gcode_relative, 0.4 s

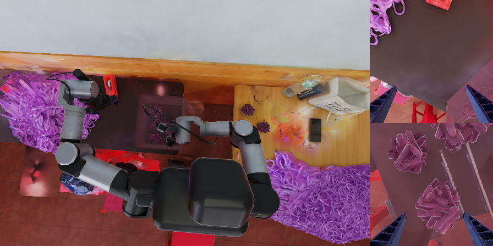R 212 158 81, -9 33 -94, 91 -34 -21, 82. L 337 515 199, -7 4 -100, 55 -83 -7, 102. Camera 195 70 1154, 10 1 -100, 8 -100 0

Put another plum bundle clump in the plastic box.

T1 G91 G1 X14.9 Y-60.1 Z79.0 A-3.1 B0.5 C-1.5 S103.2
T2 G91 G1 X0.0 Y0.0 Z0.0 A0.0 B0.0 C0.0 S103.4
